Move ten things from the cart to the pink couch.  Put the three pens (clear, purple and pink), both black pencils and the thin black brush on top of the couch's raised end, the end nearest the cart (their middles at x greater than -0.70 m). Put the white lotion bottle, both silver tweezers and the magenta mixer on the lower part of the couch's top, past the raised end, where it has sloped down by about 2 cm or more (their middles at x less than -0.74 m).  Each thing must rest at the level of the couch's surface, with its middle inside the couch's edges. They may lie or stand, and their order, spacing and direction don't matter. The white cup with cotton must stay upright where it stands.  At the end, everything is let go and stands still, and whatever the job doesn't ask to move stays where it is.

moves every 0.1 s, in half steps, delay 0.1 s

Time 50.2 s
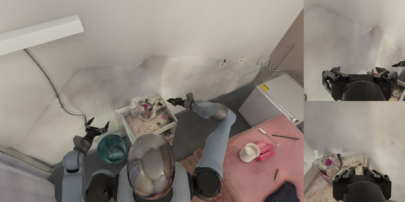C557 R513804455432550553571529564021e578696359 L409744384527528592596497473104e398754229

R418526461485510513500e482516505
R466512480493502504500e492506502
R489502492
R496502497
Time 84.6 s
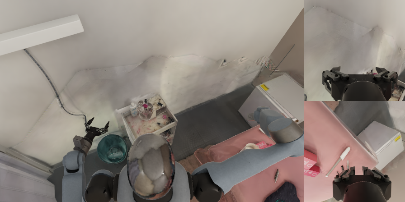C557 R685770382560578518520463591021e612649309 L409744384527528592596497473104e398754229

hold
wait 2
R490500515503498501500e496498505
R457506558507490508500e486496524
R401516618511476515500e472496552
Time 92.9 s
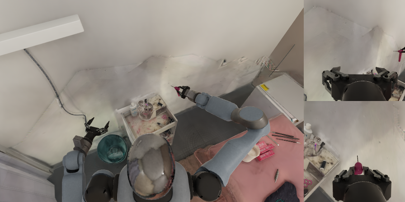C557 R542766459461553575545440566026e606677335 L409744384527528592596497473104e398754229

R799488472512538468490e586534371
R809486446511540466490e575536359
R814486418509542463490e562538353
R812484389506544462490e546540348
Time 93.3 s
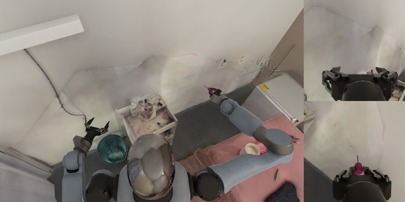C557 R605764451497552585542423548026e623684308 L409744384527528592596497473104e398754229

R801482358503546464490e531540347
R785480333501548465490e516538349
R759476316499546466490e502534357
R727476304498544467490e489534366
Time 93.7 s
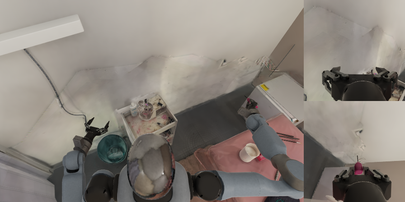C557 R666760421539546580531412535026e629691278 L409744384527528592596497473104e398754229

R695474304497542470490e480532378
R657474313496538472490e475528395
R626472333496532477490e473522412
R594478360496526481490e474518430
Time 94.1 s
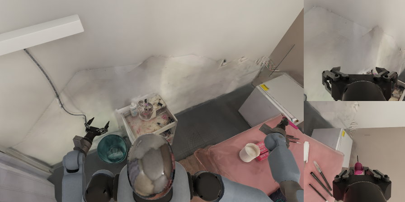C557 R705755381569536563520407531025e625697254 L409744384527528592596497473104e398754229

R565482395498520488490e481512449
R534490437499510494490e488508470
R512492477e495502487
R503498496
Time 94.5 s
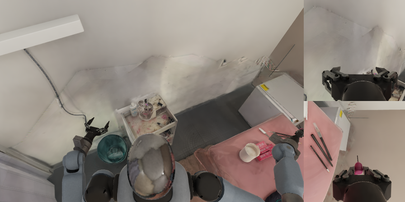C557 R717752363578531554516406531025e622700245 L409744384527528592596497473104e398754229

hold
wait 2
R510512485
R521528468
R531544446
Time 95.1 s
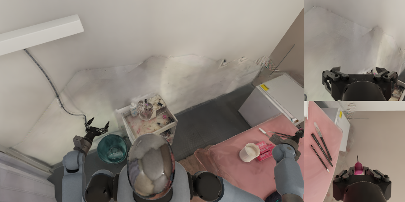C557 R717754362578531555516406531025e622700244 L409744384527528592596497473104e398754229

R536546441
R528534457
R528534457
R529538454
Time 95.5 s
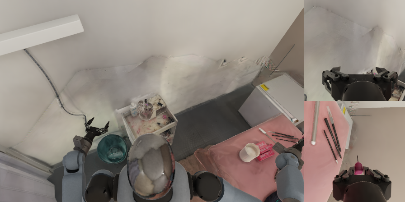C557 R723762353578531555516406531025e620701242 L409744384527528592596497473104e398754229

R531540448
R532540447
R532538455
R530538451
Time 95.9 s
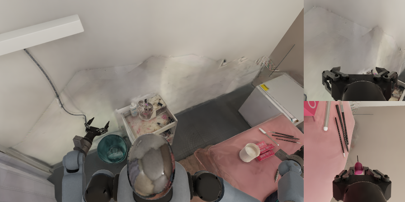C557 R728769345578531555516406531025e620703242 L409744384527528592596497473104e398754229

R521522468
R513522481
R508526489
R508528489
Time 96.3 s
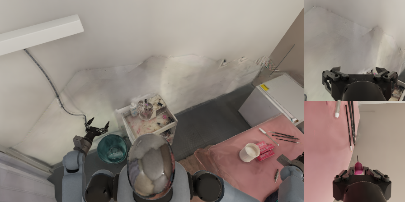C557 R731775340578531554516406531025e620705242 L409744384527528592596497473104e398754229

R509520491
R508514493
R506514494
R504512495
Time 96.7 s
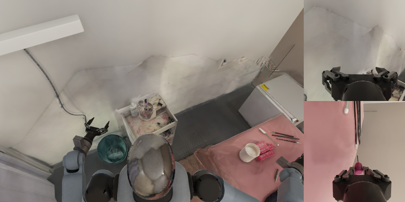C557 R732779338578531554516406531025e620707243 L409744384527528592596497473104e398754229

R504512495
R504512495
R504508495
R503502498
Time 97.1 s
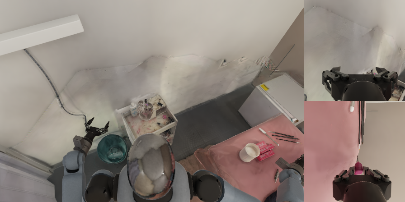C557 R732782337578531554516406531025e620708244 L409744384527528592596497473104e398754229

hold
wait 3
R500500500500500500516
R500500500500500500516
R500500500500500500513
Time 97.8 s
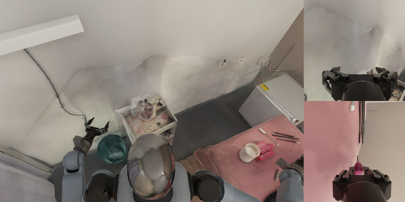C557 R733782337578531554516406531031e620708244 L409744384527528592596497473104e398754229

hold
hold
hold
hold
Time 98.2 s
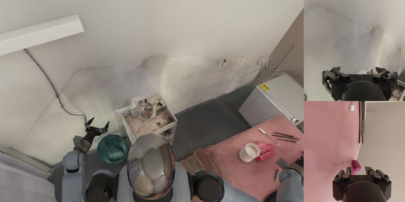C557 R733782337578531554516406531039e620707243 L409744384527528592596497473104e398754229

R478492485
R454482471
R442462494499494510500
R440442529499488519500
R451420564501482522500
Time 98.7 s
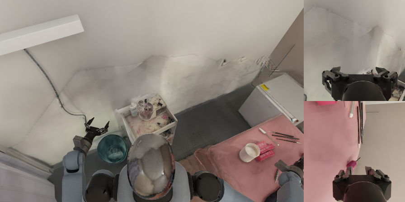C557 R725777335576535555520407532039e617703236 L409744384527528592596497473104e398754229

R458426567500482525500
R463420569500484525500
R462420572499482526500
R477448545501488513500
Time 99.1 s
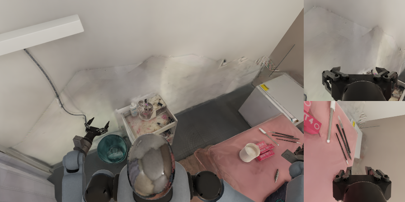C557 R716762348560549563534413535039e617696234 L409744384527528592596497473104e398754229

R499480510
R502506492
R502504495
R502504495
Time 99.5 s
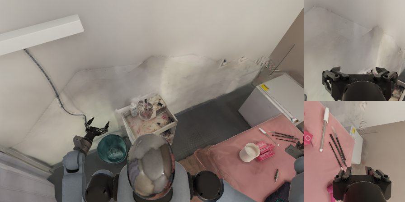C557 R715757352556550566535414536039e617694235 L409744384527528592596497473104e398754229

R502502495
R503502496
R501500497
hold
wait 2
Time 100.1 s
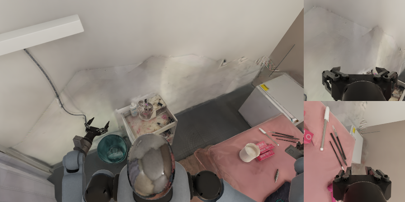C557 R715758352557551565535414536039e618694236 L409744384527528592596497473104e398754229

hold
R493502513e503500505
R478506542502494503500e511496519
R450512587505486509500e523494540
R426516626507480512500e530492561
R403524653507476517500e536490581
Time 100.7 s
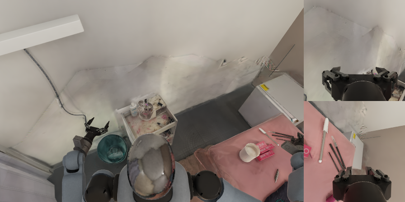C557 R708759363550551570537414536039e620693241 L409744384527528592596497473104e398754229

R373530674507472521500e538490600
R343536689507470524500e535490616
R315542693507468528500e529492633
R283548690506466531500e519494645
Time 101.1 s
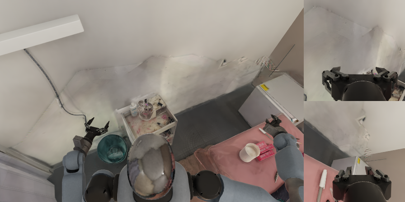C557 R679765400526553581544419539039e627692262 L409744384527528592596497473104e398754229

R264554676504466532500e507496655
R240560662501466534500e493502662
R227560642497468536500e477504667
R216558618496470534500e460506665
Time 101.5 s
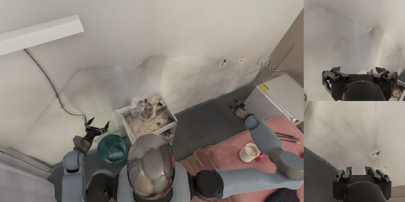C557 R628776436492553584554431548039e627691294 L409744384527528592596497473104e398754229

R213558593494474533500e442512659
R213570560488474532500e428516650
R216564538488476532500e415520642
R233562515486482528500e406522626
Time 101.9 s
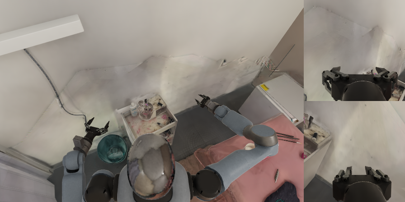C557 R568787453463551578559449562039e615694326 L409744384527528592596497473104e398754229

R248560497484484525500e400522611
R267554482485484522500e397524594
R294550471487488519500e402522578
R322544465487490514500e409520563
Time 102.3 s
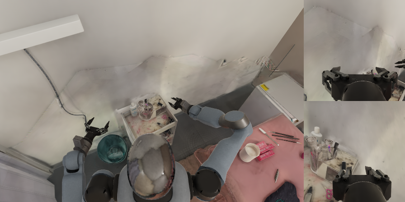C557 R517798452445550567560468573039e595698348 L409744384527528592596497473104e398754229

R350538462488492511500e419516548
R384526469491494509500e433514535
R419522474494496506500e449510524
R455514486e471506514
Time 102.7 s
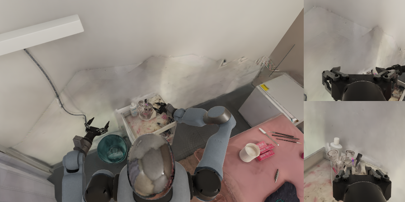C557 R488805445438550560559479578039e580701357 L409744384527528592596497473104e398754229

R484506495e487502505
hold
hold
hold
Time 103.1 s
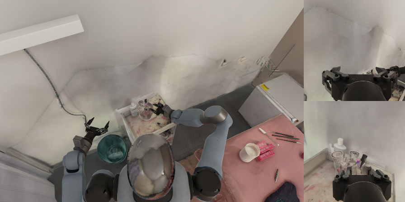C557 R484806444437550560559480578039e577702359 L409744384527528592596497473104e398754229

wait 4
R484508516497500499483
R472516527497500499483
R477514524499500498488
R488518520
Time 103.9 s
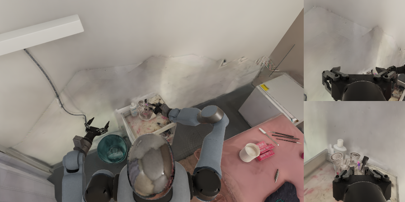C557 R480808446437551559558481579025e572704360 L409744384527528592596497473104e398754229

R488516520e465506511
R484514516e463504512
R489512513
R494508515
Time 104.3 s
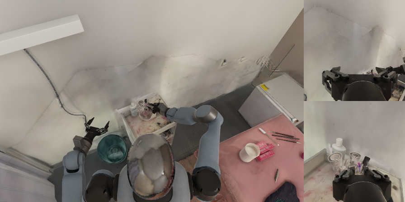C557 R477811450438552559558481579023e567705362 L409744384527528592596497473104e398754229

R494512510
R493510508
R491508509
R493508508e481502504
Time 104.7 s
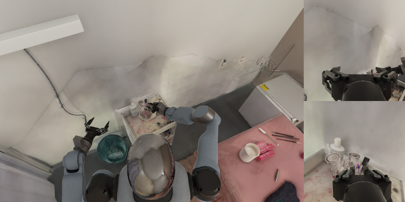C557 R476812452438551559558480579023e564707362 L409744384527528592596497473104e398754229

R496506505e486498503
hold
R504498503
hold
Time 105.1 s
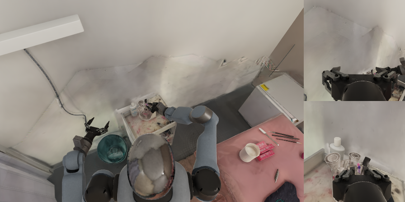C557 R475813452438552559558480579023e562708363 L409744384527528592596497473104e398754229

hold
hold
hold
R502502499497500499477
R500502500498500501477
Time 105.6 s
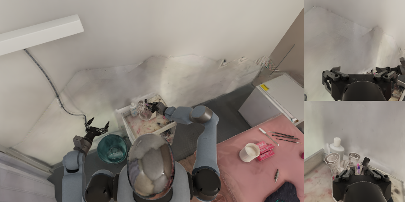C557 R475813452438552559558481579018e562707363 L409744384527528592596497473104e398754229

R501498502500500500487
R500500500500500500494
R500502500500500500494
R500500500500500500494
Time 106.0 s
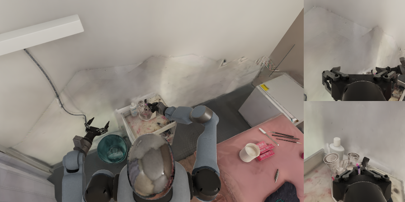C557 R475813453438552559558481579007e562707363 L409744384527528592596497473104e398754229

R496478497
R491454496
R484428495
R479418491
R480410488
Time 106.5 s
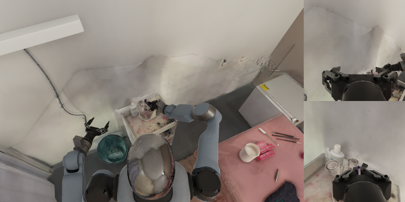C557 R474803452438552559559480579007e565699363 L409744384527528592596497473104e398754229

R481408486
R492406486
R498406485
R511406487
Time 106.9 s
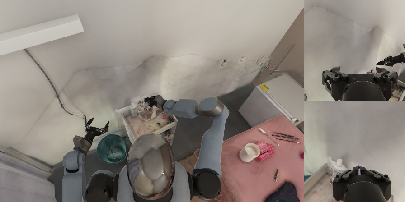C557 R472785450438552559559481579007e570686362 L409744384527528592596497473104e398754229

R515408482
R511446487
R499480494
R496504493
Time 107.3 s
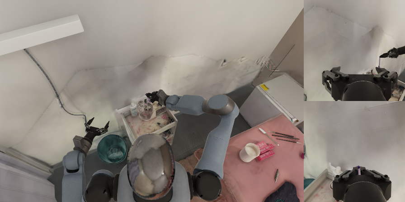C557 R475771449438552559559480579007e576676358 L409744384527528592596497473104e398754229

R498502497
R498502497
R498502497
R498502497
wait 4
R511502503501500497494e502496499
R548508512505500488494e508486493
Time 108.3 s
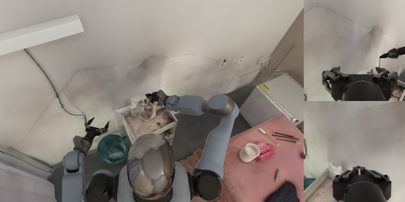C557 R475771448438552559558481579007e576675358 L409744384527528592596497473104e398754229

R602514526509498475494e519472485
R661518538512498464494e532460475
R713518544512500456494e540450466
R762516538510502448494e546444456
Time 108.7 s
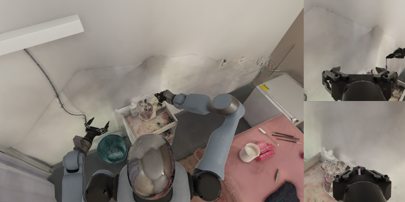C557 R497776452448560560550465579007e580670354 L409744384527528592596497473104e398754229

R803508525508504441494e551440448
R836498502503508436494e555440439
R707492496500506463494e533464461
R716488477497508465494e534468458
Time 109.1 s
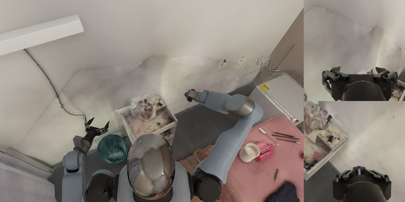C557 R556779454476574563534446577007e590659344 L409744384527528592596497473104e398754229

R791488438489508449494e542460440
R735488453496512463494e537472452
R716484431490512466494e533476452
R766478385482512455494e540472436
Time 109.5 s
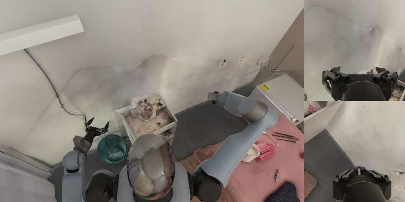C557 R602777443501581559522442579007e597653335 L409744384527528592596497473104e398754229

R713484410488516470494e534484451
R681488398486514476494e527488455
R713480360479512466494e532486443
R748488313473520465494e541492431
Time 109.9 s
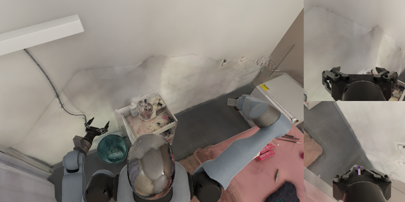C557 R646775421526584547514448584007e602649325 L409744384527528592596497473104e398754229

R692492328475518473494e534496442
R645490359479514479494e525498454
R601494390485510485494e519500464
R558494435491506491494e511500478
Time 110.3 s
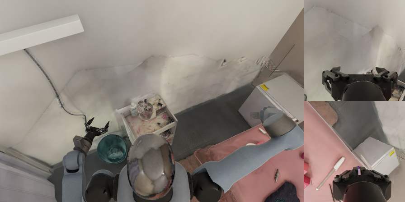C557 R683774388546584528515461591007e609648314 L409744384527528592596497473104e398754229

R521496477e504500491
R506496499
R504498503
R504498503
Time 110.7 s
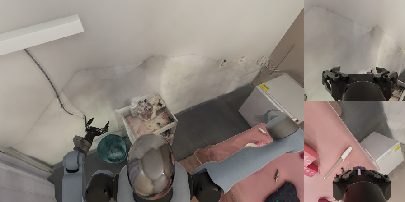C557 R687773382548584525516464592007e610648312 L409744384527528592596497473104e398754229

hold
hold
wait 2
R505516497
R509528492
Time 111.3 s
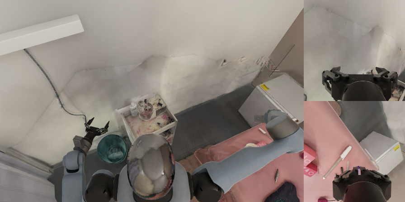C557 R688773382549584525516463592007e610648312 L409744384527528592596497473104e398754229

R509528491
R504520495
R503516501
R502518499
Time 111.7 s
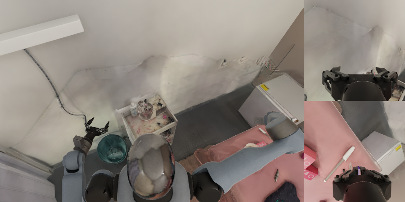C557 R689778381549584525516463592007e612651313 L409744384527528592596497473104e398754229

R502516499
R502516499
R502516499
R502516499
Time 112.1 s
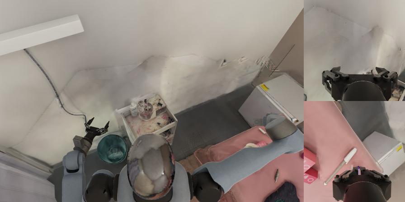C557 R689782381549584525516463592007e613653313 L409744384527528592596497473104e398754229

R501508502
hold
hold
hold
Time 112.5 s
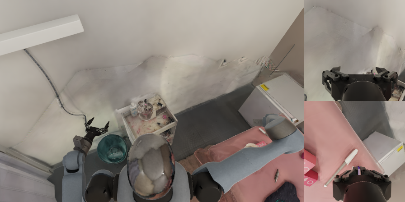C557 R689783381549584525516463592007e613655314 L409744384527528592596497473104e398754229

hold
R500500500500500500516
R500500500500500500516
R500500500500500500513
hold
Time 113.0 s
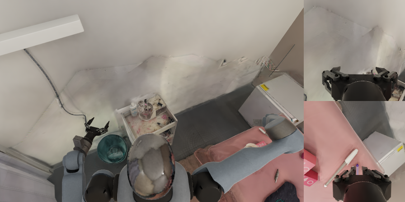C557 R689783381549584525516463592020e613655314 L409744384527528592596497473104e398754229

hold
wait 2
R492480498
R483460494
R476440502
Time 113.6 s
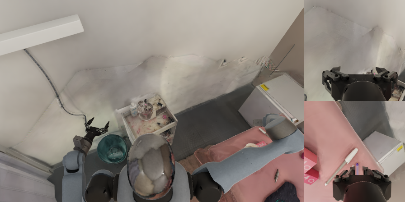C557 R689781380549584525516463592022e612653313 L409744384527528592596497473104e398754229

R475434505
R484458504
R493488499
R495508491
